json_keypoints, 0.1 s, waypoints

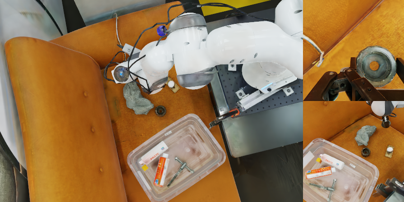R 462 -237 74, -25 -33 -91, -77 64 -2, 60. Camera 516 240 1499, -5 -20 -98, -97 24 0
{"arm": {"points": [492.4, -196.9, 182.7, 493.1, -262.6, 74.6, 431.4, -211.3, 72.8]}}

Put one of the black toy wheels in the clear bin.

{"arm": {"points": [483.3, -163.2, 251.8, 465.5, -216.2, 143.8, 434.5, -190.0, 143.6]}}
